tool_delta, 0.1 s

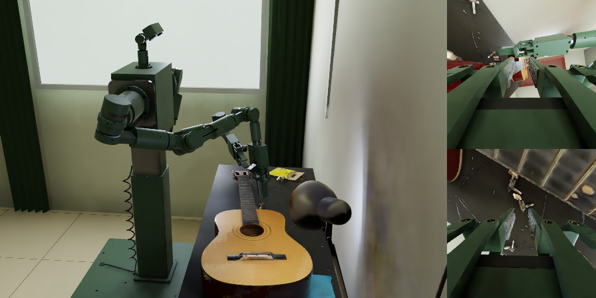R 169 818 1693, 13 99 -11, -46 16 87, 26. L 97 734 1836, 27 11 -96, -19 -97 -17, 27. Camera 891, 0 34 94, 100 0 0

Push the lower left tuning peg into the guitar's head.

R502500522501496500501 L500500500500500500502
